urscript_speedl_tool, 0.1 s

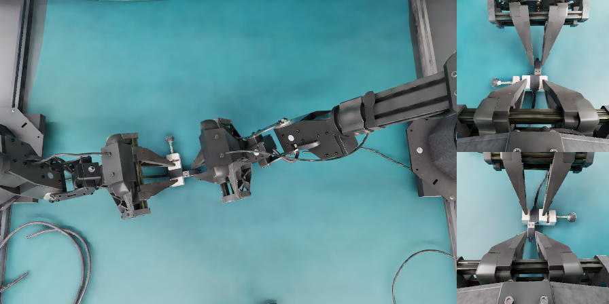R -65 644 91, -78 59 -20, -24 1 97, 13. L -117 638 86, 80 58 17, 20 0 -98, 26. Camera 673, 0 98 20, 100 0 0

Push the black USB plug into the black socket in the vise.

speedl(in_tool([0.000, -0.003, 0.002, 0.00, 0.00, 0.00]), a=5) # right
rq_move(255) # right
speedl(in_tool([0.000, 0.000, 0.000, 0.00, 0.00, 0.00]), a=5) # left
rq_move(149) # left
